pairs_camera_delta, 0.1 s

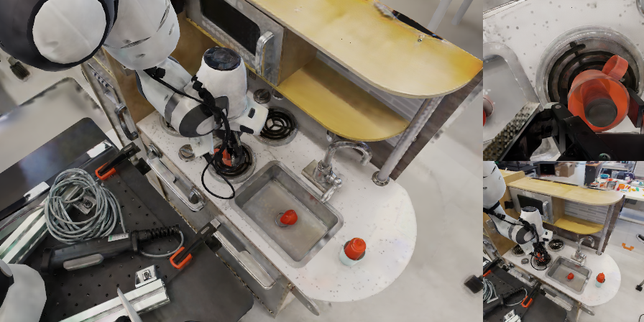R -30 -21 988, -1 49 87, -39 -80 45, 58. Camera 897, 0 -50 -87

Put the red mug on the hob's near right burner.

position x=+1 y=-1 z=+2 rotation rx=-0.6 ry=+1.1 rz=+1.1 grip=-40
